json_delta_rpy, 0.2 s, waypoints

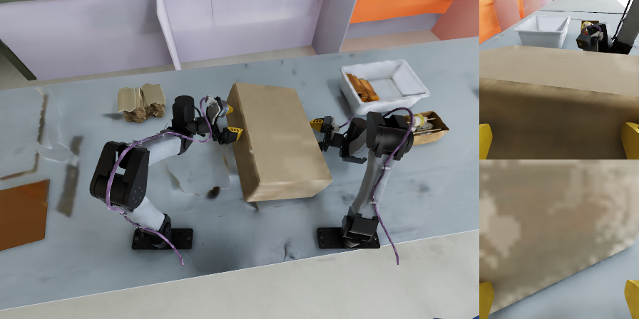R 402 -223 53, 33 94 -5, 94 -33 -3, 93. L 354 66 203, 33 -92 -20, -94 -34 1, 90. Camera -189 40 879, 50 1 -87, 0 -100 -1

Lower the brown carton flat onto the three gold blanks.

{"right": {"position": {"x": -17.5, "y": 29.6, "z": -1.0}, "rotation": {"roll": 1.8, "pitch": 1.1, "yaw": 6.5}}, "left": {"position": {"x": -3.3, "y": -13.4, "z": -4.0}, "rotation": {"roll": -3.8, "pitch": -3.8, "yaw": -2.8}}}
